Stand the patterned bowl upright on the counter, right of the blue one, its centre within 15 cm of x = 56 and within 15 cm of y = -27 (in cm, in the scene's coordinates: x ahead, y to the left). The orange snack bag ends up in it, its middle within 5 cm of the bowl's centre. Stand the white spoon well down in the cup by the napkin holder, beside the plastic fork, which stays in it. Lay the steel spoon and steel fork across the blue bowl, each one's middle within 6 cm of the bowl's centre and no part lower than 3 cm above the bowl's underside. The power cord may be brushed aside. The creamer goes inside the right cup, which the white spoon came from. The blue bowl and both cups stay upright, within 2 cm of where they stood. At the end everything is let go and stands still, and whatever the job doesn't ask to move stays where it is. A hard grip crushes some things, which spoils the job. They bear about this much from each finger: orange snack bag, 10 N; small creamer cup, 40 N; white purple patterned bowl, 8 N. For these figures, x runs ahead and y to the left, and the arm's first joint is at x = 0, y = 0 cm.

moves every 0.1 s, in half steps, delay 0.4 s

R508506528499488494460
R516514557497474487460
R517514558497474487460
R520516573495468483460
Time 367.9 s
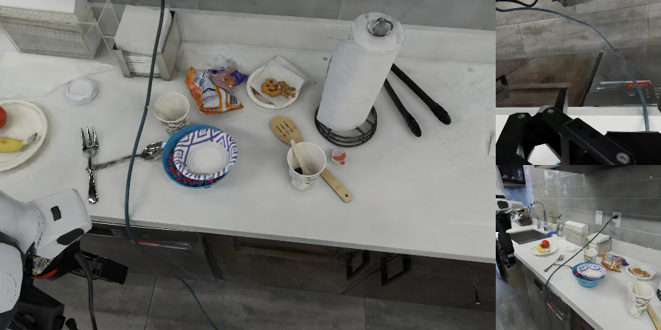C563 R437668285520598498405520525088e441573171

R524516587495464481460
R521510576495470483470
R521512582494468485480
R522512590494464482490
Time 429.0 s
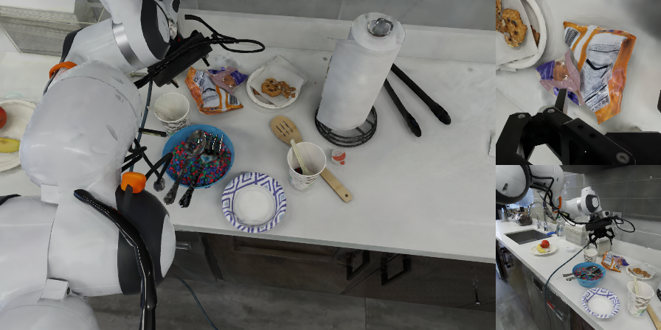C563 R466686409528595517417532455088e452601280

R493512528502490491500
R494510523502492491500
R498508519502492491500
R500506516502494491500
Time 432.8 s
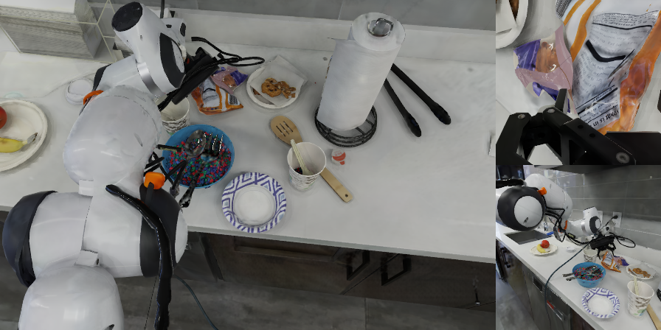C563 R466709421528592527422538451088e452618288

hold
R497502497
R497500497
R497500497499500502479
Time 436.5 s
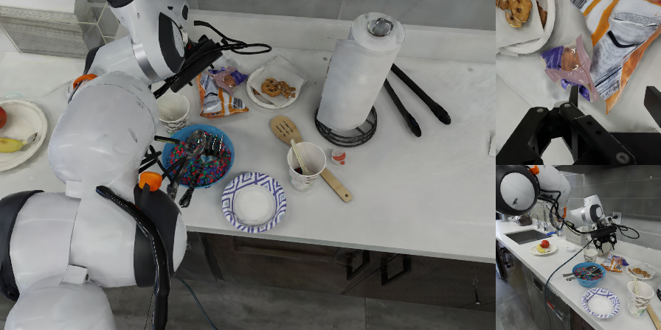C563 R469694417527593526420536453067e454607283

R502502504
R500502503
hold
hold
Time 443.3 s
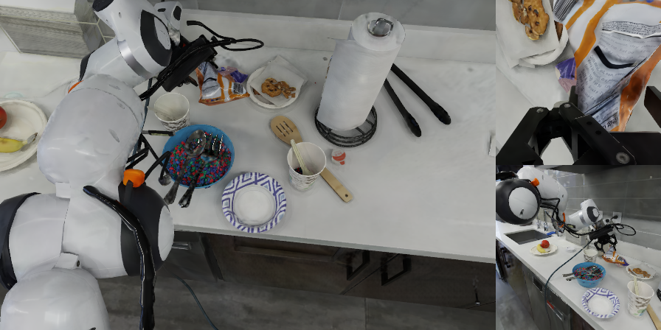C563 R473696419543588521423548458067e448615287

R499492502
R502496501
R503500503
R503502503
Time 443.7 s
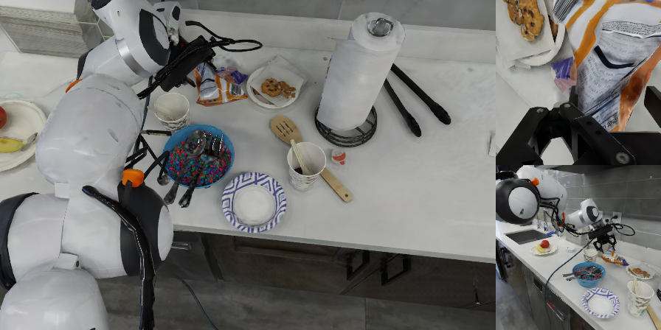C563 R471696418542589520422546458067e448615287

R502502504
hold
R499502504
hold
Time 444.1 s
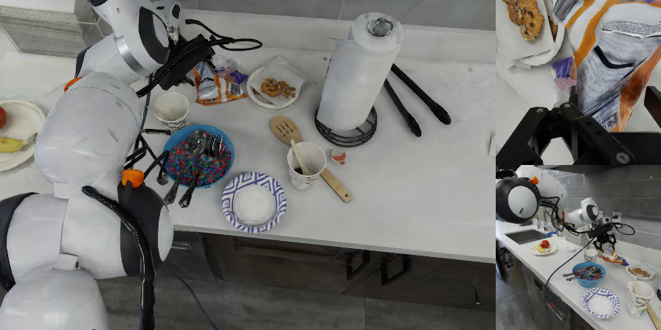C563 R471695417541589519421545458067e448614287

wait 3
R507470469496492505500
R513438433492482509500
R519414394490474515500
R522398363489468517500
R513422379491476514500
R507446374493478512500
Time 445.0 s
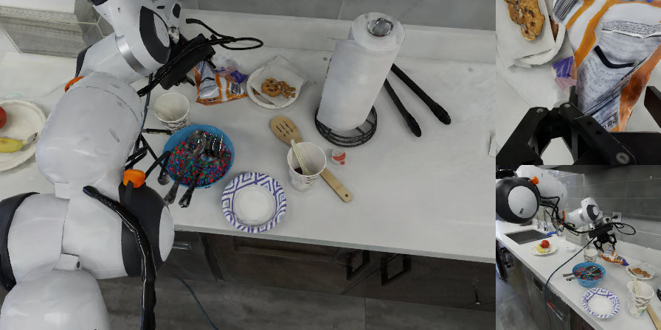C563 R471694417540590519422544456067e449612285

R502472378493476512500
R503484376493474515500
R505490399496480512500
R509492397497480510500
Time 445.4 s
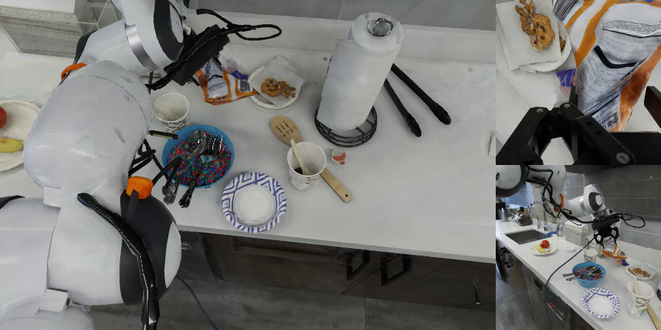C563 R476681406531593518425536444067e455596276

R509496391496476512500
R510500384494474513500
R510500400497480510500
R513502399498480509500
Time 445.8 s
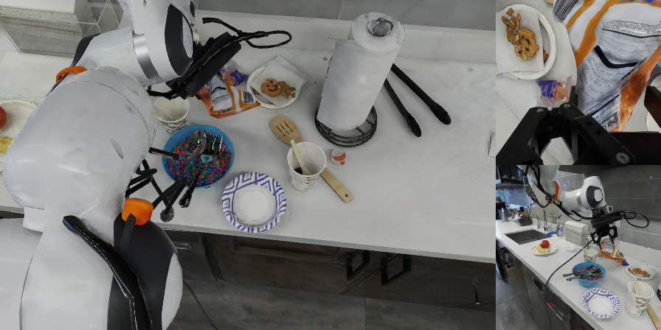C563 R477678394523596517429528435067e457586267

R511508395498478512500
R513514386497476513500
R514510403498482509500
R516510402499482507500
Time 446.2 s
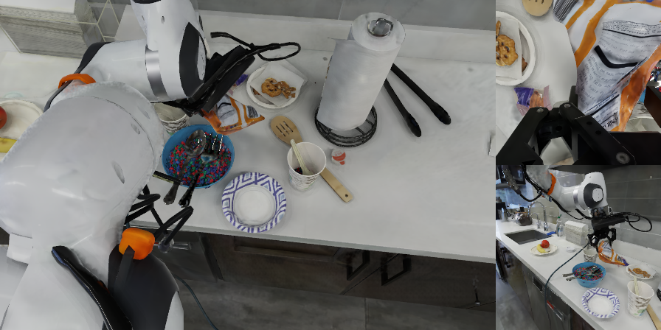C563 R479678381514598514436520425067e459578258

R514512398498480509500
R514514390497478510500
R515510406499484507500
R517510403499484507500
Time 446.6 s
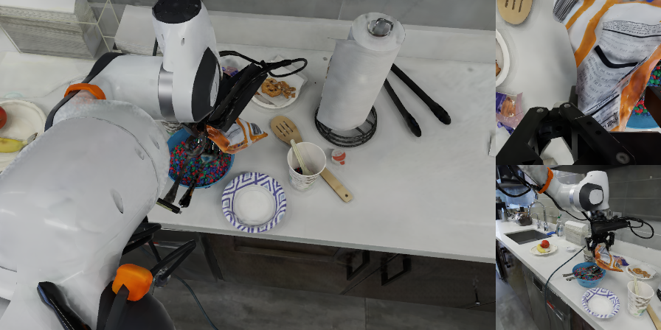C563 R481680369506599511444512418067e460574251

R515512396498482509500
R517514387495478509500
R516510402496484507500
R515512399494482508500
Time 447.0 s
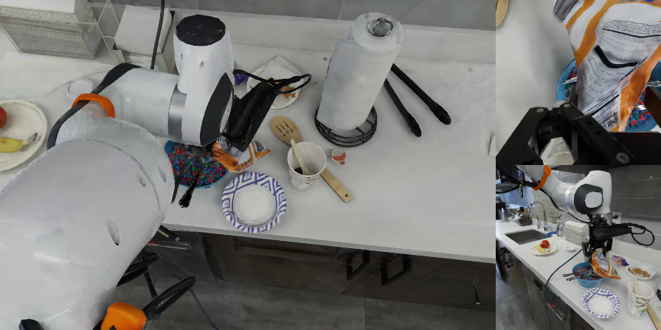C563 R483682358498600508453506412067e460571245

R515518393492480509500
R516522389491478511500
R516538407494486508500
R514548429497494503500
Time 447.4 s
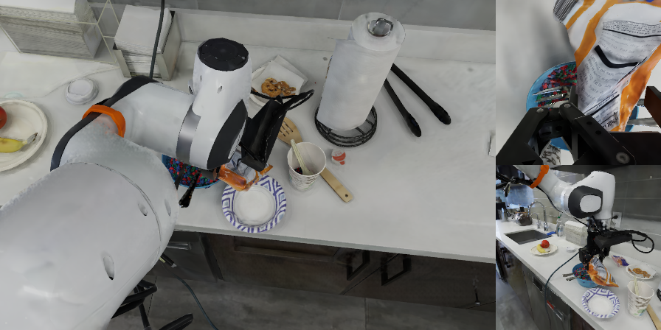C563 R485684346492600505463501407067e459569240

R509552448
R505538465
R508536478
R510536485505504497500
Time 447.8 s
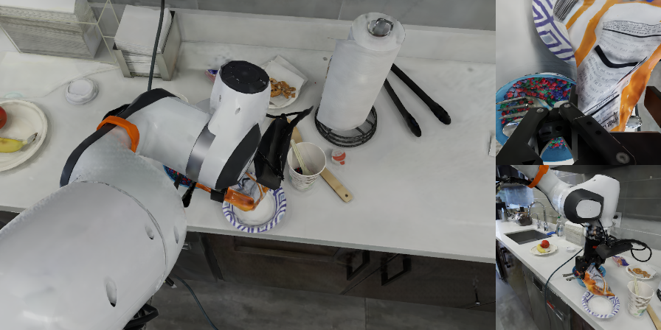C563 R486688336486599500474496404067e459567237

R510536488505504497500
R510536488504504498500
R510528490503504497500
R510524490504506495500
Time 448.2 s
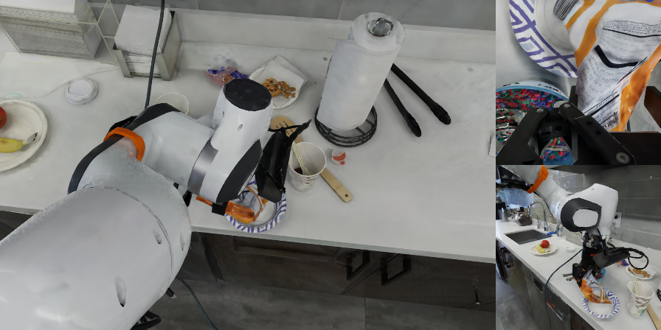C563 R486694331485599497476494403067e459568237

R512524492504506495500
R510526490504506495500
R512528489504504495500
R512524489504504495500
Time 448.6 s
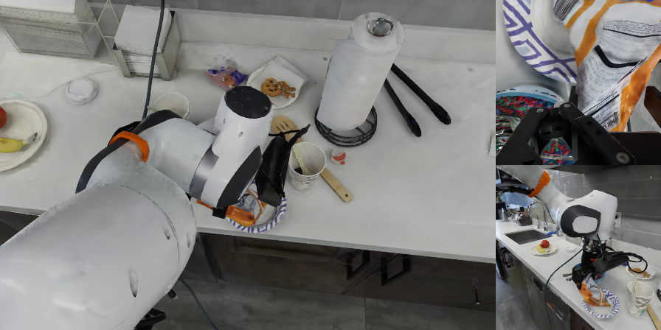C563 R486697331484599497476493403067e460568239

R510518488504504495500
R510512488504504495500
R510508488504504495500
R512508489504504495500
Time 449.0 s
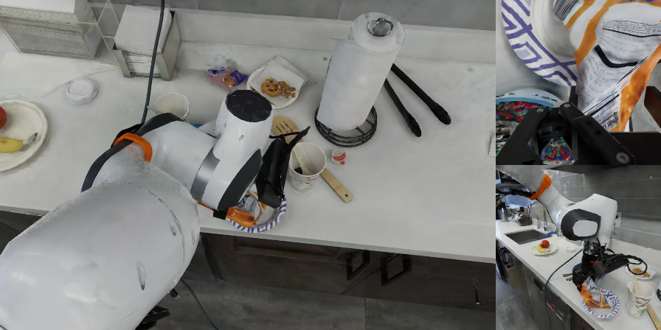C563 R486700331484599498476494403067e461569240

R512508489504504495500
R510506488503504497500
R504502488
R502500488
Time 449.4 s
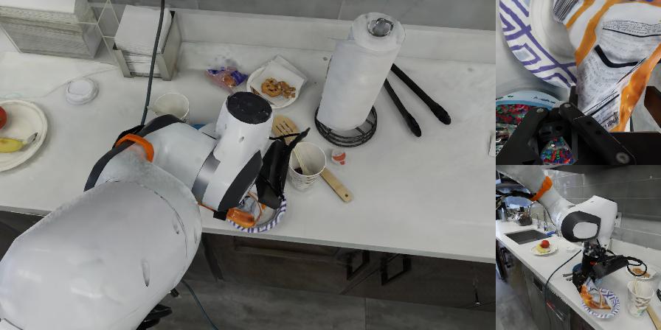C563 R486701331484599498476494403067e462569240

R498500490
R498500493
R497500495
hold
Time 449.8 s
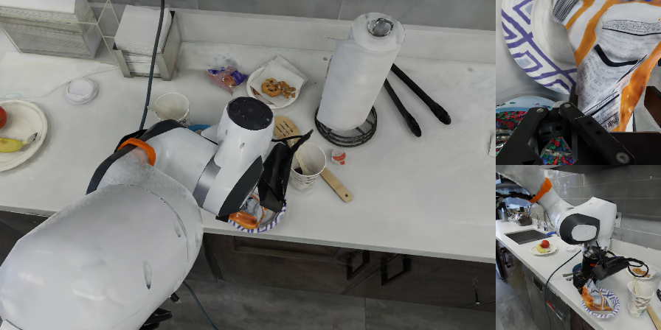C563 R487702331486599499474496403067e462569240

hold
hold
hold
hold
